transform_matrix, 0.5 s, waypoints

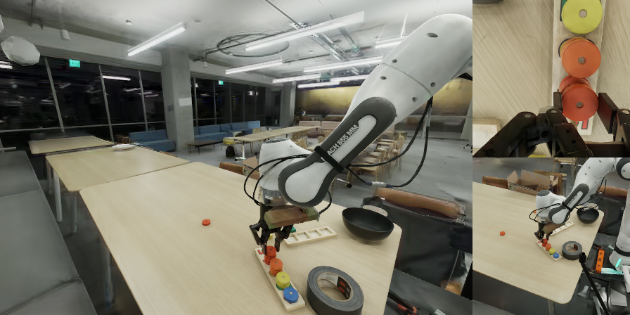R 482 128 62, -1 0 -100, 48 88 0, 36. Camera 201 562 488, 68 -69 -25, -71 -70 -1
matrix: -0.875 0.483 -0.007 0.482 0.483 0.876 0.000 0.128 0.006 -0.004 -1.000 0.062; gripper: 0.036

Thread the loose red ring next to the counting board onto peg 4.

matrix: -0.876 0.483 -0.002 0.483 0.483 0.876 0.001 0.129 0.002 0.000 -1.000 0.062; gripper: 0.052
